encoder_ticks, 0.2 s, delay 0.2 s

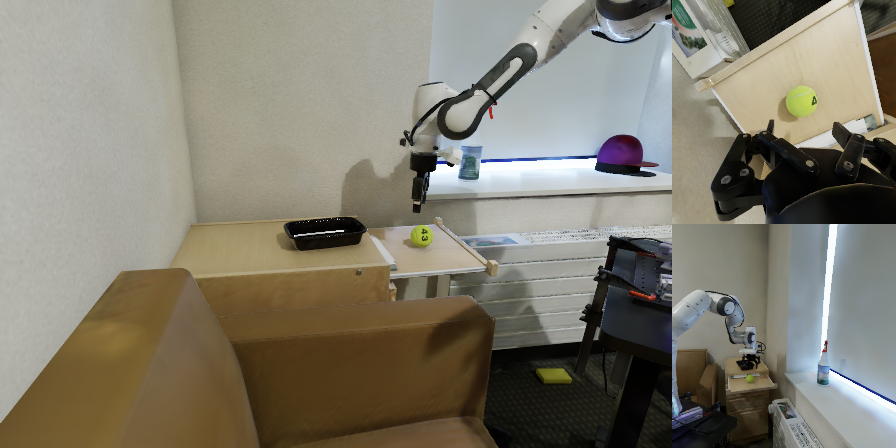R joints -17 43 22 -98 -24 139 -2, 674 26 77, 2 -1 -100, -29 96 -1, 88. Camera 183 1073 424, 57 -75 -33, -80 -61 0
1852,2542,2295,930,1779,3631,2027,88

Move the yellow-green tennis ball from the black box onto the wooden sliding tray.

1834,2505,2312,898,1803,3613,2018,88
